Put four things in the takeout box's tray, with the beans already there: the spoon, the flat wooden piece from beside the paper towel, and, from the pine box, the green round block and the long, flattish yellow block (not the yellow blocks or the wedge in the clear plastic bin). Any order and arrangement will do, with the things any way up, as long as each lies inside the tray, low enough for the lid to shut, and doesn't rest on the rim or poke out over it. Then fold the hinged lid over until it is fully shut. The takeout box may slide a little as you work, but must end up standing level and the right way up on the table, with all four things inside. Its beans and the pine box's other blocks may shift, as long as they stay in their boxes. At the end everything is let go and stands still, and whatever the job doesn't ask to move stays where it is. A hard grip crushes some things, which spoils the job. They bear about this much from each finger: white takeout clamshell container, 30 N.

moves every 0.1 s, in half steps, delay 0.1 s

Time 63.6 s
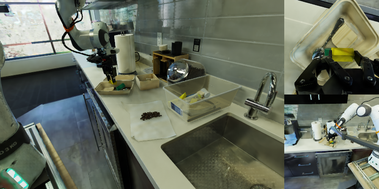C528 R446591472507600499434505575059e429459376

R482486478
R483486479
R483486479
R484486481
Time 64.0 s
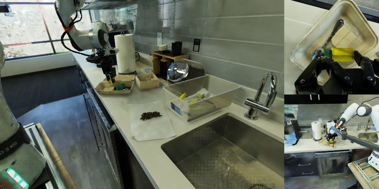C528 R446590471507600499434505575059e428457375

R486490485
R491494491
R496500496
hold
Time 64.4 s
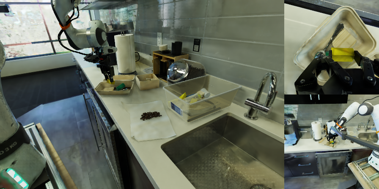C528 R444589469507600499434505575059e428456374

R500504504
R501504506
R501504506
R501504506
R503504505
R503504505
R503504505
R503504505
R503504505
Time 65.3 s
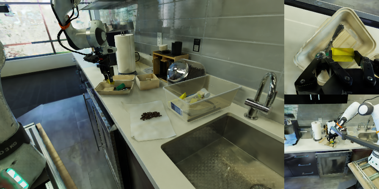C528 R444589468507600499434505575059e428455373

R503504505
R501502506
R501502506
R500500504
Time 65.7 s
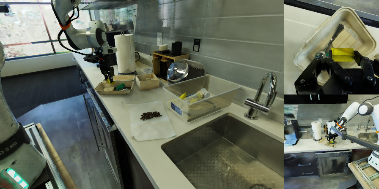C528 R444589469506600499434505575059e428456374

hold
hold
hold
hold
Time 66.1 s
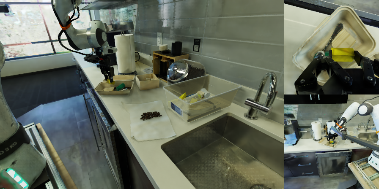C528 R444589469506600499434505575059e428457374

R499516498
R497534499
R497550499
R498558501
R502552504
R504544504
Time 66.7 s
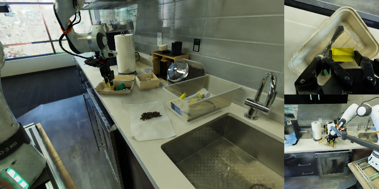C528 R443598468505600499434504575059e429460377

R507526505
R507512505
R509504504503502496516
R507504501503502496516
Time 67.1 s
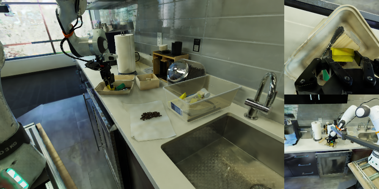C528 R443599469505600499434504575059e429461378

R507504501503502496516
R506504499501502497509
R508504498
R505502497
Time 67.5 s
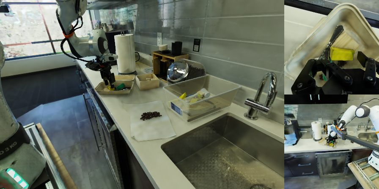C528 R444600469505600499435504576075e429462378

hold
hold
hold
hold
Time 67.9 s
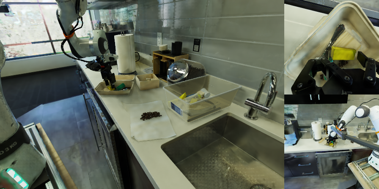C528 R444600469506600500435504576075e429462378

hold
R499476498498490492500
R497456499496480484500
R490440512493468477500
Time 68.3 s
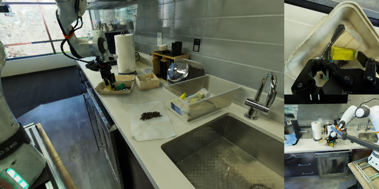C528 R444599470509600500432506573075e427461378

R483432520489464474500
R482438522480462474500
R486448525474460475500
R489462532468458476500
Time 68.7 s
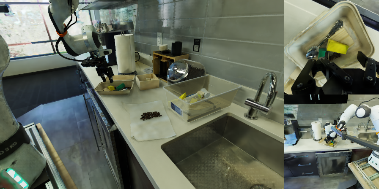C528 R440591474522597498422519559075e422460379

R491474540466456477500
R490488552466456477505
R488498557466456477505
R487502563466456477505
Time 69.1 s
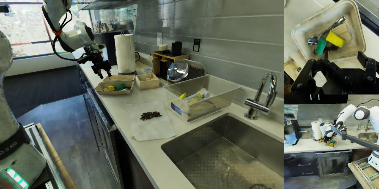C528 R438587480536593492415536539081e416465382

R486502565464458478500
R484500566469458478500
R485498568473456478500
R487498567484454477500
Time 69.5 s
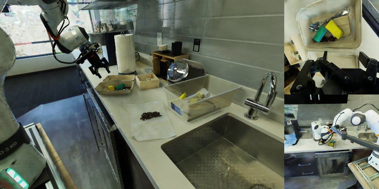C528 R434586488549587489415550516081e410475388

R487496563492454475500
R488494557499454476500
R487494558502452477500
R487496558504450478505
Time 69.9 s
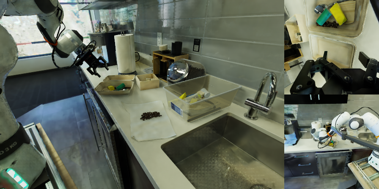C528 R430585499563578505423563497082e404480390

R487498554504450478505
R489502546504452478505
R490504538504452478500
R492506533504454478500
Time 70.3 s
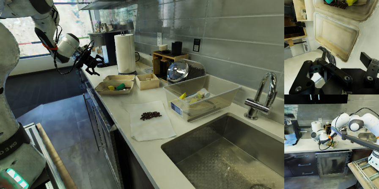C528 R427584509569568526434573482088e399481389

R494508528507456479500
R499508512504470485500
R503514505499478489500
R506516504496484493500
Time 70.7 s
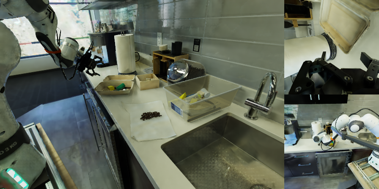C528 R426584512569561539445579474088e397481389

R506516508497488495500
R509518509497488495500
R508520512497488495500
R507520514496488493500
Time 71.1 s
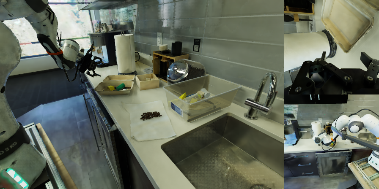C528 R426586514569559543450581470088e397482389

R506518513497492495500
R505514511498494496500
R505510511
R505506511
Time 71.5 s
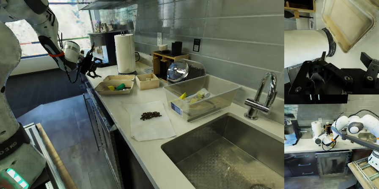C528 R426587514569557545452582469088e396483389

R506506508
R506506508
R505506506
R504506504
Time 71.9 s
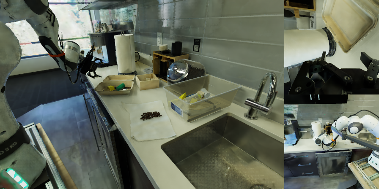C528 R427587515569557545452582469088e396484390

R504504503
R504502503
hold
hold
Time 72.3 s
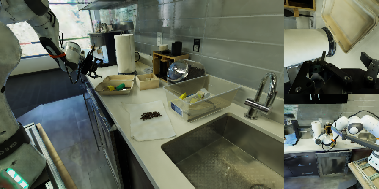C528 R427587516568557545452582469088e396484390

hold
hold
R496502497
R496502497
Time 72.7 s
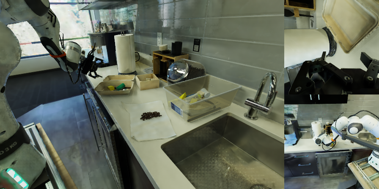C528 R428587516568557545453582468088e397484390

R496502497
R496502497
hold
hold
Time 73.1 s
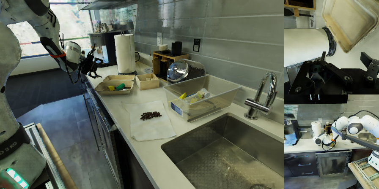C528 R427588516568557546452582468088e397484390

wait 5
R512506505
R523516511
R536526518
R542534526
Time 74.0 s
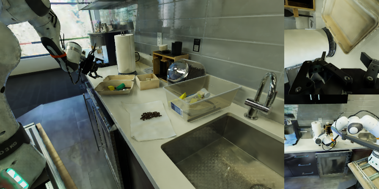C528 R431589516569557544452582468088e398486391

R540538531
R536540536
R522530531
R508520525
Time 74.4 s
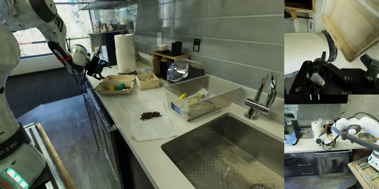C528 R437594519569557544453582468088e401491392

R498498519
R493480517
R494462514
R498448510
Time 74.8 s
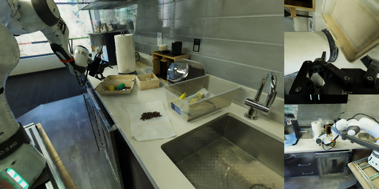C528 R437592521569557545453582468088e402492393

R500432500
R503420492
R503410474
R502404454497504504500
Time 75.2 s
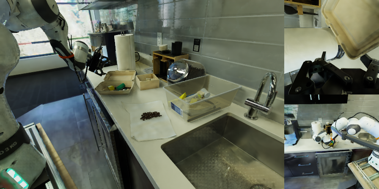C528 R437582524568556547454583469088e402487392

R502406432496504504500
R498406416495504503500
R496414399495502503500
R495422386
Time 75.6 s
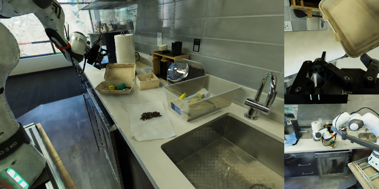C528 R438570519568557546452582469088e403475387

R496432377
R499442369
R501460390
R501470386
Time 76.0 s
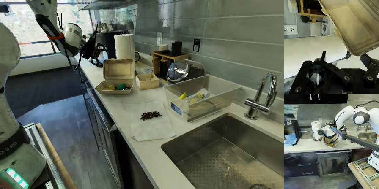C528 R437561506568557545453582466088e402461379

R499476382
R500482402
R498488394
R497494387
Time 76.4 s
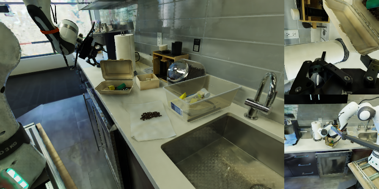C528 R436560496568558545453582466088e402453373

R499496404
R498504398504504503500
R498510394504504503500
R502508410505504502500
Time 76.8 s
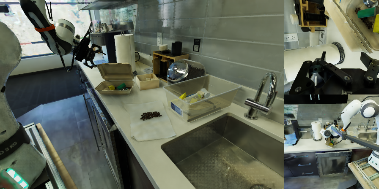C528 R435562486568558545453581465088e402449369

R503518407505504502500
R502526405505504502500
R503520420505504502500
R503532420505504502500
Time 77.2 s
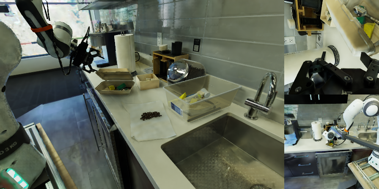C528 R435568476568559545453581465088e402447366

R504540422507504501500
R505530435507504501500
R505522448506504499500
R505514462506504499500
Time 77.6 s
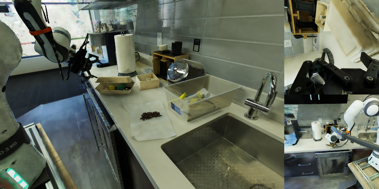C528 R434573469567559545453581465088e401446366

R496486462506504499500
R489464456506504499500
R480440447506504499500
R476422438506506499500
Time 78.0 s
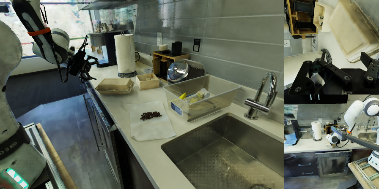C528 R431571467567558546453581465088e401444363

R484434441504506500500
R493452445503508501500
R504474453500508500500
R509486460499508498500
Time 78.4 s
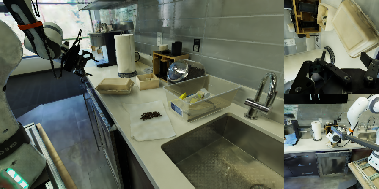C528 R429565464567558547452582467088e401441358

R507492465499506498500
R506492468499506498500
R504490473
R502490481
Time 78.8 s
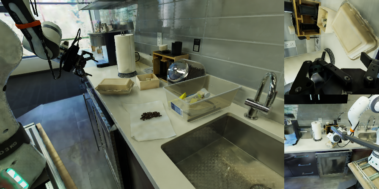C528 R429565461568558545452582468088e402440356

R502492490
R503496496
R503498501
R504502504
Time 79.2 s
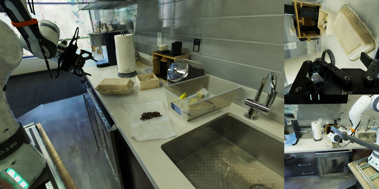C528 R430564460568558545452582468088e402439355

R503502505
R500504504
R498504505
R498504505
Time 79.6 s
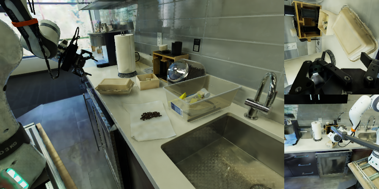C528 R430564460569557545452582468088e402439355

R498504505
R500504504
R500504504
R500504504
R500504504
R498504505
R498504505
R498502505
R498502505
R498500505
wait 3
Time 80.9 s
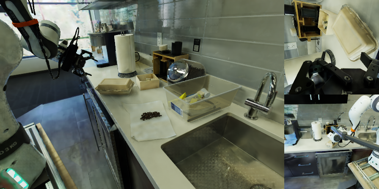C528 R430564460569557545452582468088e402439355

hold
hold
hold
hold
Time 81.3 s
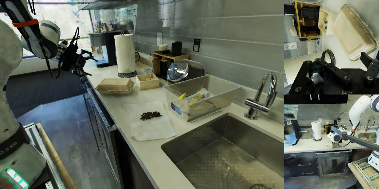C528 R430564460569557545452582468088e402439355

hold
hold
hold
hold
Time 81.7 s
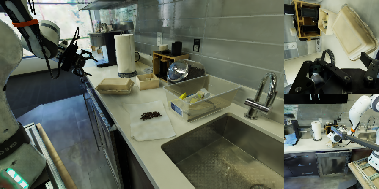C528 R430564460568558545452582468088e402439355

hold
hold
hold
hold
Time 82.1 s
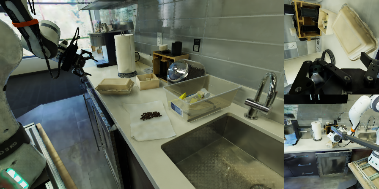C528 R430564460568558545452582468088e402439355

done
